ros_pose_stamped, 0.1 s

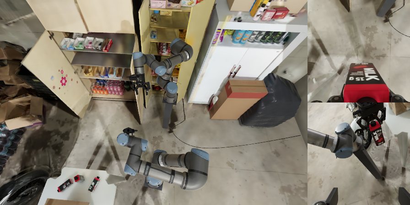R 220 -97 702, -23 65 -72, 92 -9 -37, 88. L 232 239 479, -2 -17 -99, -98 -19 5, 51. Camera -11 518 1725, 11 -48 -87, -98 -22 0
right_pose: {position: {x: 0.2203, y: -0.0966, z: 0.7020}, orientation: {x: -0.728, y: -0.576, z: -0.120, w: 0.352}}
right_gripper: {position: 0.0876}
left_pose: {position: {x: 0.2318, y: 0.2394, z: 0.4795}, orientation: {x: 0.771, y: -0.632, z: 0.045, w: 0.072}}
left_gripper: {position: 0.0509}

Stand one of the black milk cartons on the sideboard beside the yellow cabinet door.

right_pose: {position: {x: 0.1775, y: -0.0510, z: 0.6604}, orientation: {x: -0.620, y: -0.630, z: -0.190, w: 0.427}}
left_pose: {position: {x: 0.1802, y: 0.1548, z: 0.5503}, orientation: {x: 0.784, y: -0.603, z: 0.085, w: 0.120}}
left_gripper: {position: 0.0113}
